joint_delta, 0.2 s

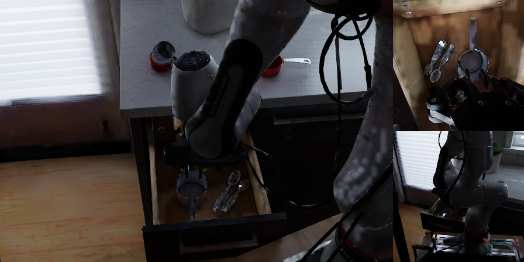R joints 14 14 11 -153 -14 167 62, 360 197 -67, 0 0 -100, 39 92 0, 28. Camera -284 467 829, 63 -27 -73, -40 -92 0

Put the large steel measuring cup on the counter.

R502497499495495499510499
